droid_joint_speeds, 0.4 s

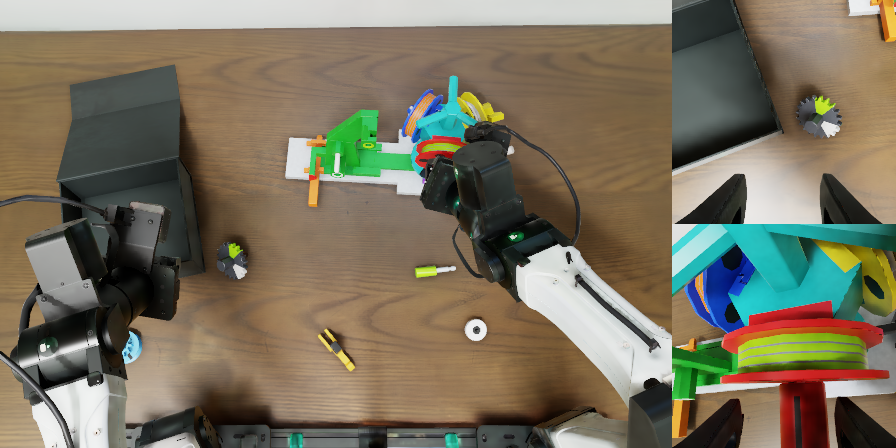R joints 24 86 49 -4 8 35, 392 -108 154, 74 17 -66, -10 -93 -35, 44. L joints 17 52 50 -56 16 23, 234 277 210, 57 -9 -82, -16 -99 0, 34. Camera 42 40 915, 33 2 -94, 0 -100 -2

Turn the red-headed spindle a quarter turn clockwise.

[0.13, 0.11, 0.16, -0.27, 0.35, -0.17, 0.52, 0.00, 0.00, 0.00, 0.00, 0.00, 0.00, 0.63]
